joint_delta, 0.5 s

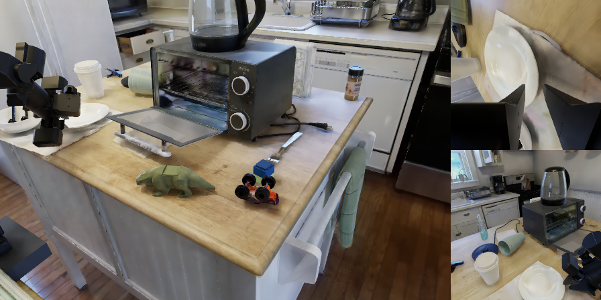R joints 34 93 44 -1 0 89, 326 225 47, 53 37 -76, -62 -44 -64, 24. Camera -68 -550 405, 71 46 -53, 52 -85 -4

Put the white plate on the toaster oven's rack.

R500564516550498498501
